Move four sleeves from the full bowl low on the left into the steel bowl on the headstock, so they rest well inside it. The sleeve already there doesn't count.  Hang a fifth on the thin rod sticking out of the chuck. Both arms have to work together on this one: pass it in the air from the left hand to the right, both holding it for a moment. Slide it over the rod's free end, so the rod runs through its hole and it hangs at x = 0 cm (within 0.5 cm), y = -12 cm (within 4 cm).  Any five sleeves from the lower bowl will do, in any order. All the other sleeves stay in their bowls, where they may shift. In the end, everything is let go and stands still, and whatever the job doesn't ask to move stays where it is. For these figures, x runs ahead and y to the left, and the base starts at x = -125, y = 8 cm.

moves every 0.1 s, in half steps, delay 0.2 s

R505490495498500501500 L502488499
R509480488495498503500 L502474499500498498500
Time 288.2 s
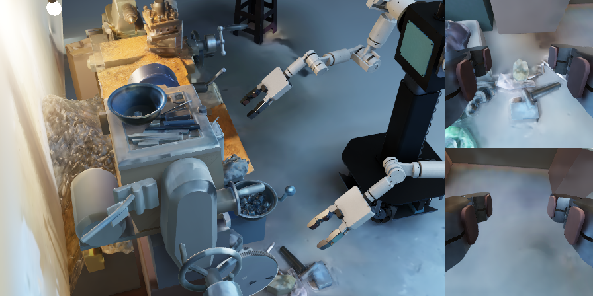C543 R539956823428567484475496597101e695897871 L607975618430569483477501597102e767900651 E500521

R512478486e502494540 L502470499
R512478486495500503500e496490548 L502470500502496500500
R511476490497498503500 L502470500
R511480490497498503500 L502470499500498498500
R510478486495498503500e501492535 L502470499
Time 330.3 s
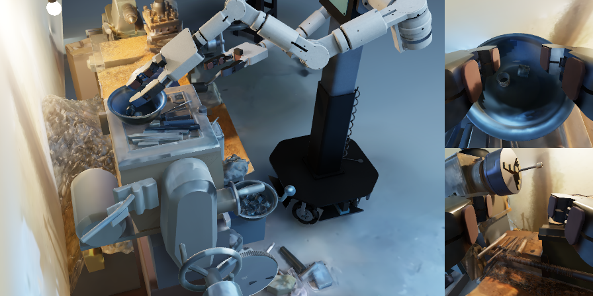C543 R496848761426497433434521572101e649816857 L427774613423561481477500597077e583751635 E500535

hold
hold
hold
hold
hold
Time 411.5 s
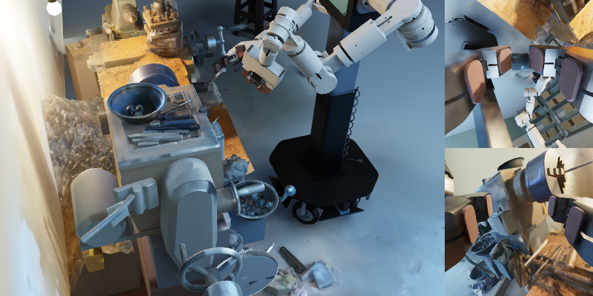C543 R510831734449493414420541544101e630819876 L537810678496579561425457550026e594779639 E500535

R525506487502492494500e485498514
R507500498
hold
hold
hold
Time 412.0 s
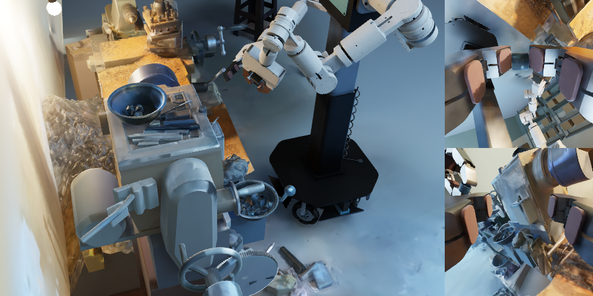C543 R521832726460497409420549534101e622819884 L537810678496579561425457550026e594779639 E500535

hold
R502486486496496499500e487502496
R512454452486488490500e452506494
R529422417479478479500e406506493
R549406396475468472500e371498491
R565414390479460465500e350488487
R566438403488458461500e344472486
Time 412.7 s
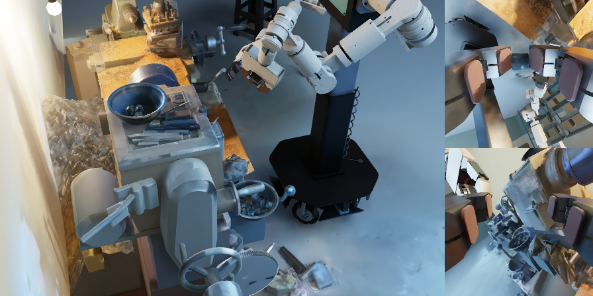C543 R525820715469490406424562519101e609819883 L537810679497579561425457550026e593779640 E500535

R558468423497462462500e350458487
R545496446504470466500e372452490
R528512467508478473500e402456492
R513512483504488485500e441470495
R502506494502496494500e476488497
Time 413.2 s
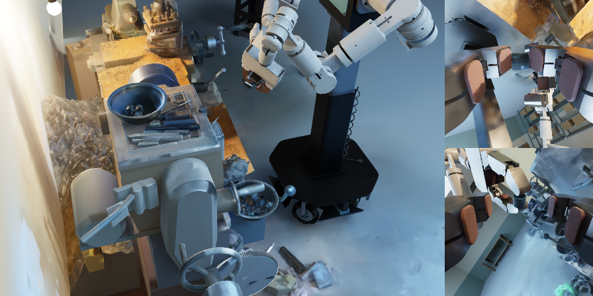C543 R539810694496490401450586493101e574812880 L537810678496579561425457550026e593779640 E500535

hold
hold
hold
hold
R501498490500500500460
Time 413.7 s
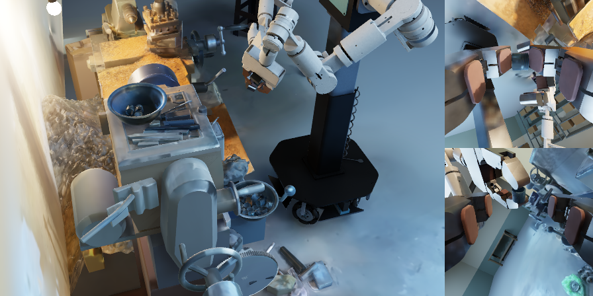C543 R541811692500492400455589493101e567808879 L537810678496579561425457550026e594779639 E500535

R499496481500500500460
R499496481
R499496483
R499496483
R501496484
R500496485
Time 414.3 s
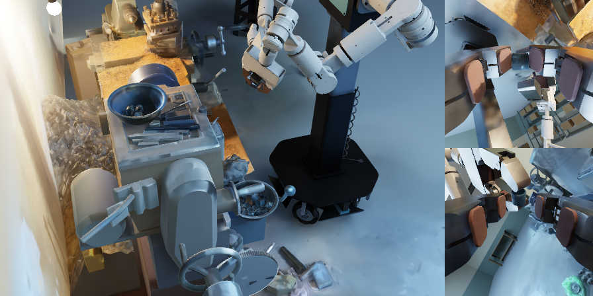C543 R540811688500492400454589493060e567809876 L537810678496579561425457550026e594779639 E500535

R500496487
R500498487
R499498489
R500498492
R500498492
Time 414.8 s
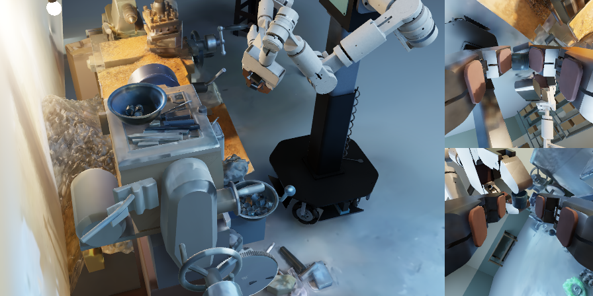C543 R540810685500491400455589493062e566809872 L537810678496579561425457550026e594779639 E500535

R500498492
R500498494
R500498494
R500500494
R499500496
